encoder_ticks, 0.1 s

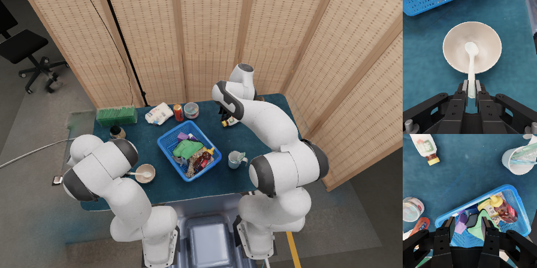R joints -18 -4 25 -122 18 118 42, 520 -121 314, -1 25 -97, -100 -5 -1, 40. L joints 5 9 36 -144 -37 123 113, 324 429 91, 3 -54 -84, -100 -5 0, 9. Camera -166 21 1248, 53 -2 -85, -8 -100 -2
1848,1999,2337,663,2255,3392,2522,40,2109,2152,2455,407,1625,3447,3330,9

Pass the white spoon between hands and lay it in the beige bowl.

1848,1999,2337,663,2255,3392,2522,40,2113,2163,2452,416,1625,3439,3331,0
